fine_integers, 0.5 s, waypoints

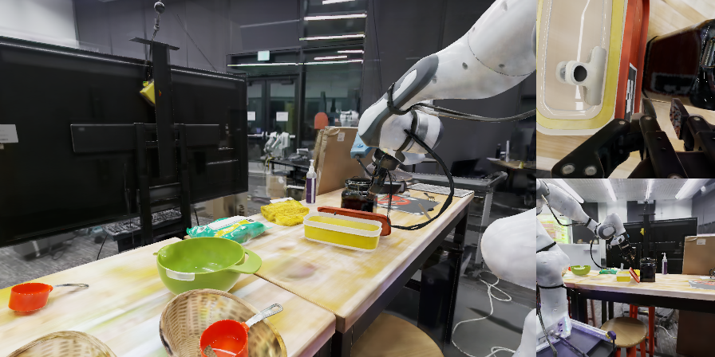R 480 -188 152, 44 -19 -88, 44 -80 40, 22. Camera -24 605 361, 78 -59 -18, -60 -80 1
47988,-18843,15238,26575,7740,5426,2177

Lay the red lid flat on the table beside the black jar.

47857,-14397,12533,24450,5746,3615,3341
